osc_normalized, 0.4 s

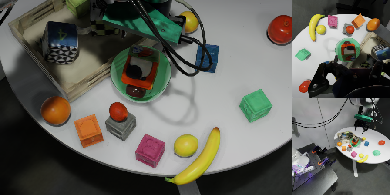R 631 -161 244, -9 7 -99, -16 98 8, 84. Camera 172 -415 1003, 40 22 -89, 48 -88 0

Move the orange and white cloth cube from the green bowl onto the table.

[0.243, 0.053, -0.238, 0.036, 0.088, 0.105, -1.00]
